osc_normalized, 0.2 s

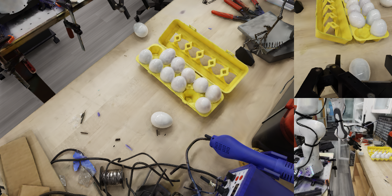R 451 242 89, 83 -17 -52, -21 -98 -2, 76. Camera 843 -155 554, -30 34 -89, 74 67 1

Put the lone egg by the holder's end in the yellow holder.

[0.001, 0.011, -0.052, -0.002, 0.003, 0.007, -0.73]
